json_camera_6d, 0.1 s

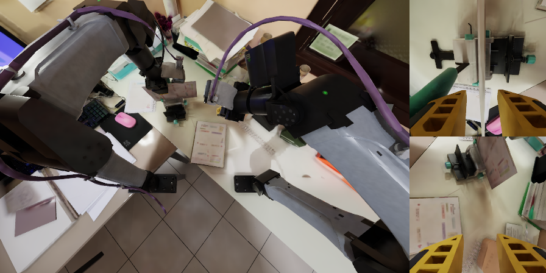R 54 -107 377, -47 -21 86, 22 -97 -12, 31. L -162 -205 464, 7 9 99, 12 99 -10, 30. Camera 561, 0 -29 -96
{"right": {"position": [0.054, -0.107, 0.377], "rotation": [-0.856, -0.131, -0.500, 0.219, -0.968, -0.120], "gripper": 0.031}, "left": {"position": [-0.162, -0.205, 0.464], "rotation": [0.990, -0.129, -0.063, 0.123, 0.988, -0.097], "gripper": 0.030}}

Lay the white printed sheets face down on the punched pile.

{"right": {"position": [0.054, -0.107, 0.377], "rotation": [-0.856, -0.131, -0.500, 0.219, -0.968, -0.120], "gripper": 0.030}, "left": {"position": [-0.162, -0.205, 0.464], "rotation": [0.990, -0.128, -0.063, 0.121, 0.988, -0.097], "gripper": 0.022}}
